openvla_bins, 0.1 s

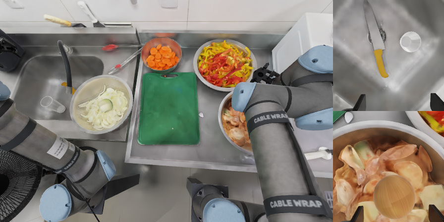R 381 -21 662, 5 32 94, 63 -75 22, 87. L -762 -242 775, 6 33 94, -79 59 -16, 88. Camera 1020, -5 -33 -94

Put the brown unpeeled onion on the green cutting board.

129 132 139 128 128 128 255 128 128 128 128 128 128 255
